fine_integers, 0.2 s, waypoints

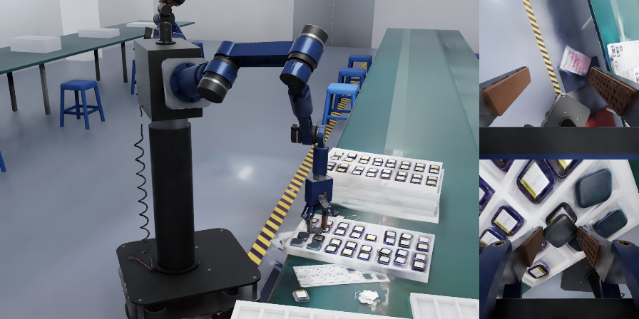R 341 -481 51, 0 0 -100, -99 -11 0, 48. L 250 532 375, 50 0 -87, 51 -81 29, 75. Base. Camera -442 -1896 880, 32 88 -34, 94 -34 0
34125,-48070,5101,-23389,20974,-45,4817,25013,53239,37467,27448,9025,7390,7540,0,0,0

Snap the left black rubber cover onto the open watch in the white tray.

34241,-48968,4753,-23306,21058,-45,4388,25020,53228,37475,27454,9011,7399,7540,0,0,-1
